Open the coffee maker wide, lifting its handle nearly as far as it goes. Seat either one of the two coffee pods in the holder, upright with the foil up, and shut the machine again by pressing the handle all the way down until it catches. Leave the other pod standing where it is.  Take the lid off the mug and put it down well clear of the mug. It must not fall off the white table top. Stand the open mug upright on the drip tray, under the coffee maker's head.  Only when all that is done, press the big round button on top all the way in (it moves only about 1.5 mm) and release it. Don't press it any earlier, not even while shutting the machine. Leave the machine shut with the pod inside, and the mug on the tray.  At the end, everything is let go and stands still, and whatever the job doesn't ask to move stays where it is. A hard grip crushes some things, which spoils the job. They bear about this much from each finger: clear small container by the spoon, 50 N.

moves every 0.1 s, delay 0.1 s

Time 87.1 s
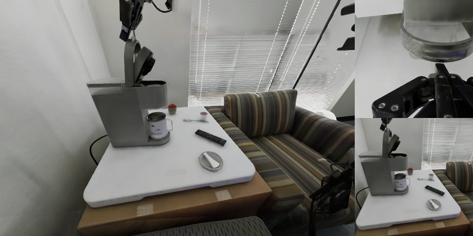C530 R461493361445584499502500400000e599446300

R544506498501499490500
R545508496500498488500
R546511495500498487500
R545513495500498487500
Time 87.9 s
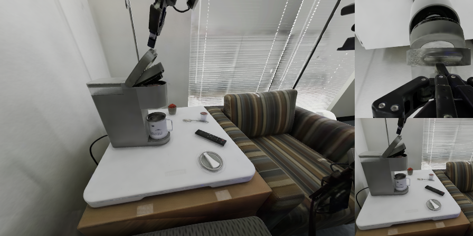C530 R481499362460592499501500400000e609436299

R514510494500498494500
R511509495500498495500
R509508495501498496500
R508508495501498496500
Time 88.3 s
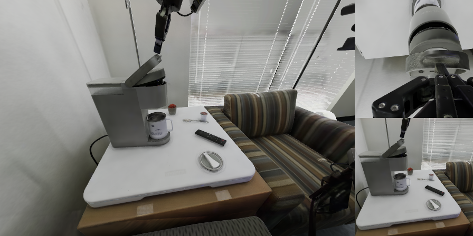C530 R486503362465594499501499400000e610435298

R507508495501497496500
R506507496501497496500
R506507496501497496500
R506507497501497496500
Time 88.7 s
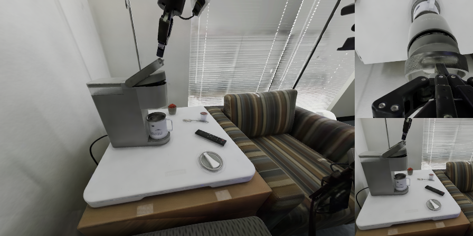C530 R488505362467594499501499400000e610434298

R504505497501497496500
R502502497501497497500
R501500497502497497500
R500499497502497498500
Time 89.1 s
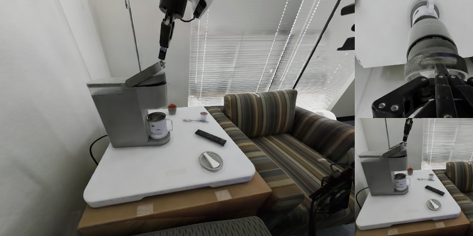C530 R489507362469595498501498400000e610434298

R500499497502497498500
R500499497502497498500
R499498497502498498500
R498498498
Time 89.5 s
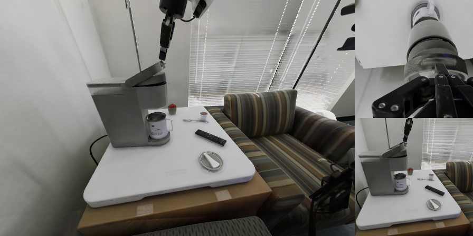C530 R489507361470595499501499400000e610434298

R498498498
R498498500
R499498501
R499499501
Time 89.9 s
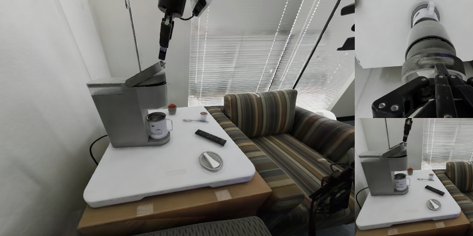C530 R489507361471596500503500400000e610434297

R499499501
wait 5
R504513501
R508525501
R510536501
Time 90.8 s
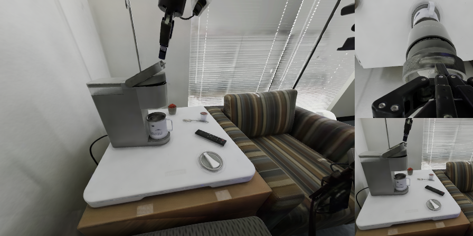C530 R490507361471596499502500400000e610434298

R509541500
R505534500
R503536499
R503541498
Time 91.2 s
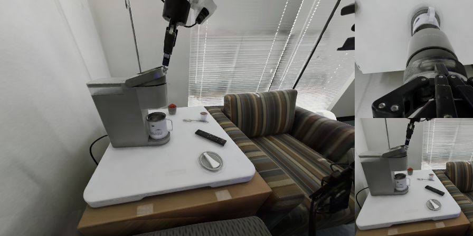C530 R492512361471596499501499400000e612434298

R503545498
R502548498
R502546498
R500542498
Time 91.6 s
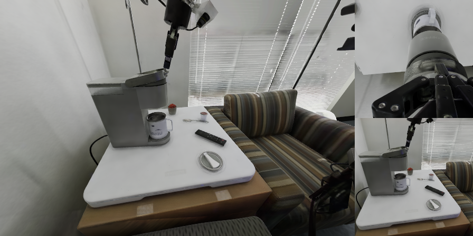C530 R493515362471596500501500400000e612434299

R499536498
R497529498
R496520499
R496512499
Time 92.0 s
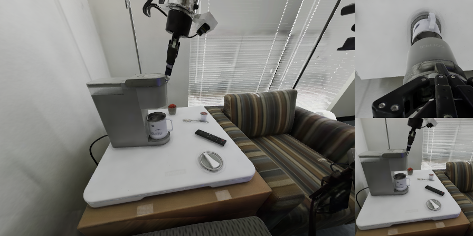C530 R494520361472596499501499400000e612435300

R495504499
R495504499
R495504499
R495504499
R495504499
R495504499
R495504499
R496505499
R497505499
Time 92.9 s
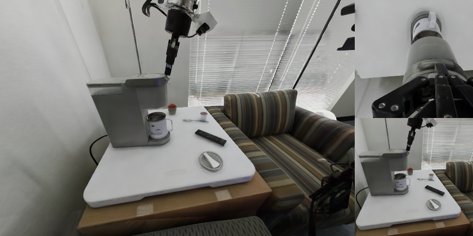C530 R493520361471596499502500400000e612435299

R497505499
R498505499
R498505499
R498505499
R498505499
R498505499
R498505499
R498505499
R488490498
R477475498499500500500
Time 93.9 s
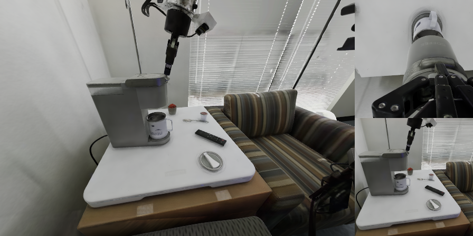C530 R492520361471596500502501400000e611435299

R465475498499500499500
R462479500498501497500
R467488503498502497500
R475502507498503497500
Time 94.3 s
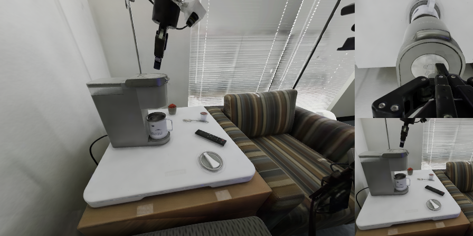C530 R483514358472596500505501400000e605438298

R483511511498503497500
R491511513499503498500
R497509513499504498500
R502507511499504498500
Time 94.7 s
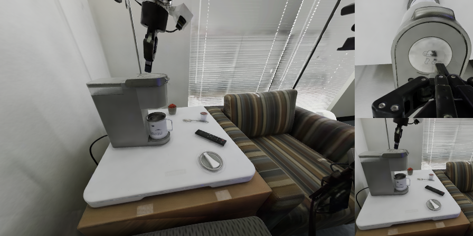C530 R476517358473596499506500400000e598445298

R505505510500503498500
R506504509500503498500
R506504508500503498500
R506506508500503498500
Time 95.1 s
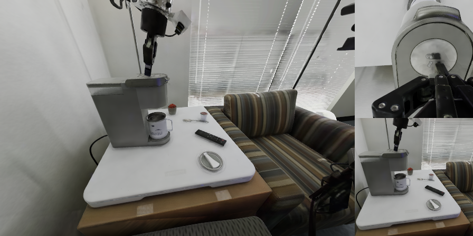C530 R475520359473596498505500400000e597447299

R506508508500503498500
R506510508500503498500
R506510508500503498500
R506510508500503498500
R506510508500503498500
R506510508500503498500
R506510508500503498500
R506510508500503498500
R506510508500503498500
R506510508500503498500
R506510508500503498500
R506510508
R506510508
R506510508
R506510508
R512489508501502498522
R518467508501502498522
R536454509500502498540
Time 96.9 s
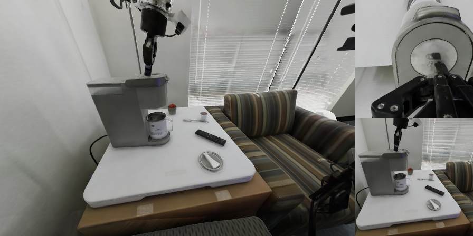C530 R476520359473596498505500400007e598446299

R553443507500502498540
R557449503499501498540
R554461495499500498540
R546475489498499498540
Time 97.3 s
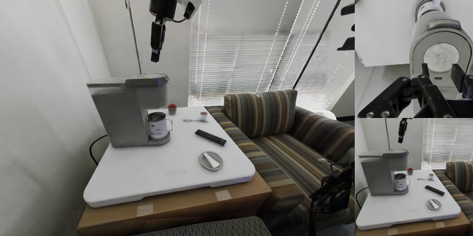C530 R484507364472596501502501400041e603440298

R537485486498499498540
R529488487498498498535
R524489489499499499526
R521488490499499500518
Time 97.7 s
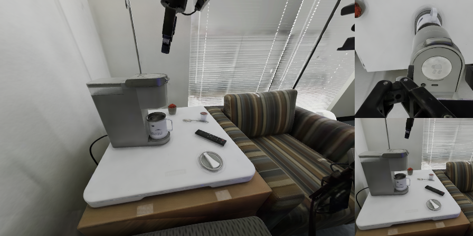C530 R493504364474597500502501400076e609433296

R520487491499499501509
R519486492
R519486493
R515487492
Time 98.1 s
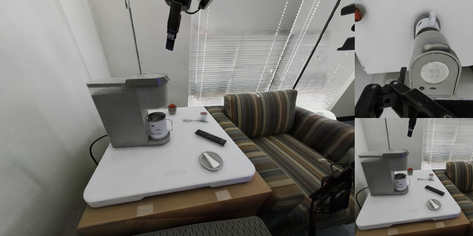C530 R496503363475597500502500400089e611431295

R512488492
R509489492
R508490492
R507490493
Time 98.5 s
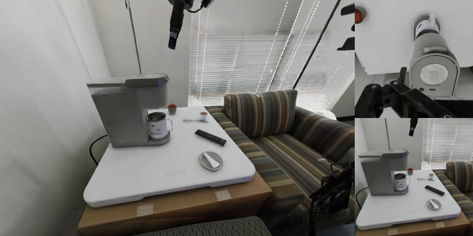C530 R497503363475597500502500400089e613429294

R507491494
R506494496
R503497498
hold
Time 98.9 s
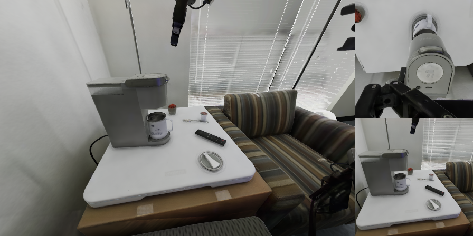C530 R499500361474596499503500400089e615427293

hold
R498501501
R498501501
R498500501
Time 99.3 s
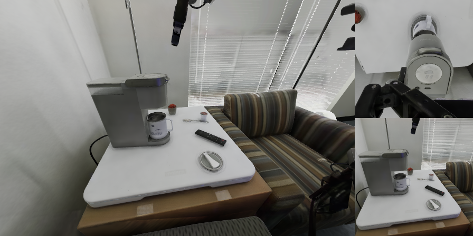C530 R500500361474596499503500400089e615427292

R498500501
R498500501
R498500501
R498500501
R498500501
R498500501
R498500501
R498500501
R498500501
R498500501
R498500501
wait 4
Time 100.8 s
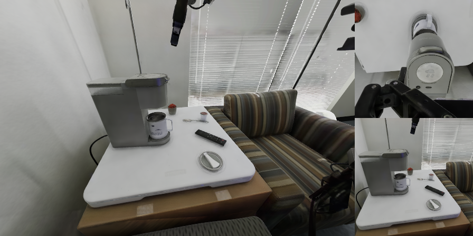C530 R499500361473596499502500400089e615427293

done
